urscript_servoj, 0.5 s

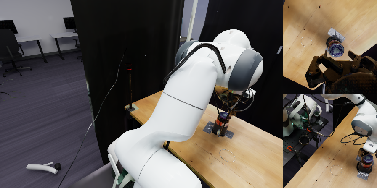R joints 12 32 -2 -95 1 128 51, 672 120 142, 1 0 -100, 67 74 0, 88. Camera -148 -168 722, 47 71 -53, 83 -55 0
servoj([0.2048, 0.5513, -0.0331, -1.6629, 0.0129, 2.2303, 0.8981])
rq_move(0)

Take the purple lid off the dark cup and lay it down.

servoj([0.2026, 0.5495, -0.0313, -1.6893, 0.0165, 2.2547, 0.8929])
